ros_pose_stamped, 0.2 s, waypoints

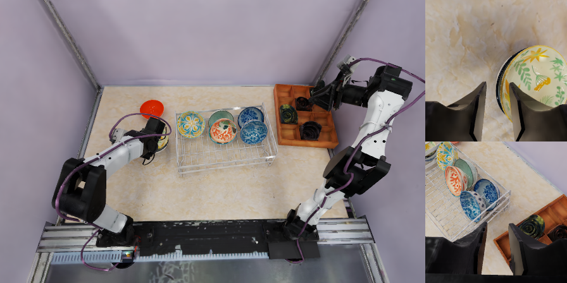R 383 -364 338, 59 74 -32, 78 -63 -2, 30. L 327 262 79, 43 50 -75, 90 -31 32, 27. Camera -137 7 924, 51 -3 -86, -3 -100 2
right_pose: {position: {x: 0.3825, y: -0.3641, z: 0.3376}, orientation: {x: -0.735, y: -0.344, z: -0.523, w: 0.259}}
right_gripper: {position: 0.0300}
left_pose: {position: {x: 0.3273, y: 0.2620, z: 0.0787}, orientation: {x: -0.730, y: -0.585, z: -0.347, w: 0.062}}
left_gripper: {position: 0.0273}

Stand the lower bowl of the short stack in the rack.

right_pose: {position: {x: 0.3826, y: -0.3640, z: 0.3376}, orientation: {x: -0.735, y: -0.344, z: -0.523, w: 0.259}}
right_gripper: {position: 0.0304}
left_pose: {position: {x: 0.3300, y: 0.2572, z: 0.0787}, orientation: {x: -0.730, y: -0.591, z: -0.340, w: 0.047}}
left_gripper: {position: 0.0264}
